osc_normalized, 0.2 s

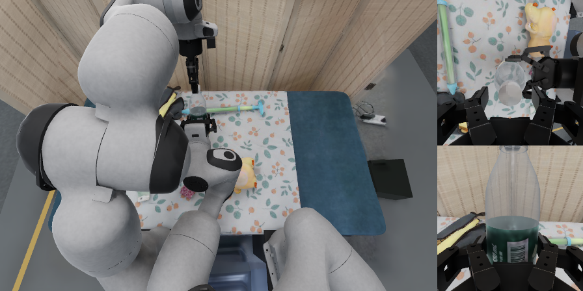R 470 98 191, 90 6 -42, 7 -100 0, 59. L 529 101 311, -43 -4 -90, -90 -6 43, 59. Camera 64 8 873, 39 1 -92, 1 -100 -1

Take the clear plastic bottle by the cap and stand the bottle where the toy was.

[0.000, 0.000, 0.000, 0.000, 0.000, 0.000, 0.55, -0.013, -0.001, -0.022, 0.000, 0.000, 0.000, -0.30]
